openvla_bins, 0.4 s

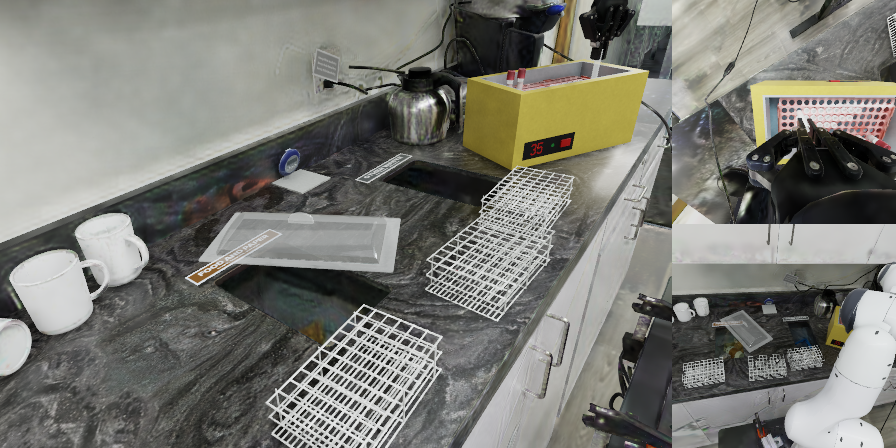R 572 -371 1001, 6 87 50, -93 23 -28, 12. Camera 414, -7 -87 -49

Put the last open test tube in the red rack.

128 133 131 128 128 128 0
